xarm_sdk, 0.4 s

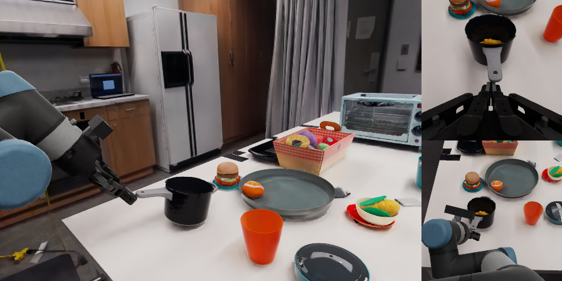R 314 175 104, 57 -10 -81, -16 -99 1, 1. Camera 154 -330 356, 59 76 -27, 78 -62 -5
arm.set_servo_cartesian([314.1, 175.1, 104.5, 179.6, -35.6, -8.9])
arm.set_gripper_position(13)

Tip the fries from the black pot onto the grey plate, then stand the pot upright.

arm.set_servo_cartesian([303.6, 176.5, 87.6, 179.7, -35.8, -9.0])
arm.set_gripper_position(1)
